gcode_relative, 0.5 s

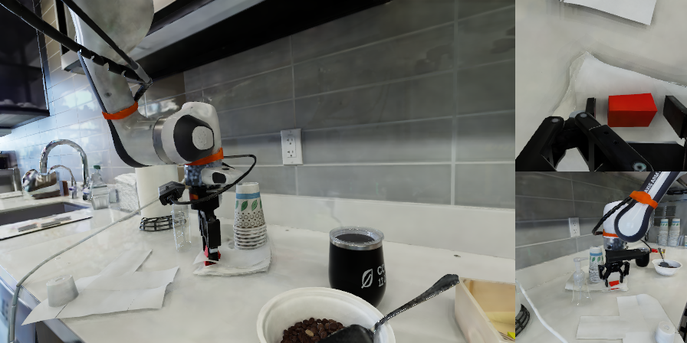R 448 182 27, 0 0 -100, 40 92 0, 65. Camera 130 -317 268, 70 71 -9, 71 -71 -6

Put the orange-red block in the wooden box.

G91 G1 X0.9 Y0.9 Z-1.1 A0.0 B0.0 C0.0 S24.7
